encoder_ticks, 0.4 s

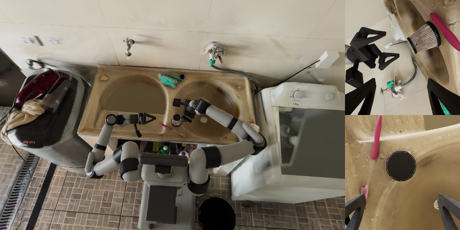R joints -63 63 -50 -136 38 63 -47, 369 -78 125, 7 37 -92, 98 -19 -1, 88. L joints 17 54 25 -138 -57 -67 5, 335 103 117, 19 -97 -17, 40 24 -88, 64. Camera -200 -42 1182, 47 3 -88, 6 -100 0
1335,2764,1476,502,2483,2761,1511,88,2239,2665,2338,478,1405,1280,2110,64

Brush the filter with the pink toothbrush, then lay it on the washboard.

1348,2748,1470,506,2477,2761,1520,88,2239,2665,2338,478,1405,1280,2110,64
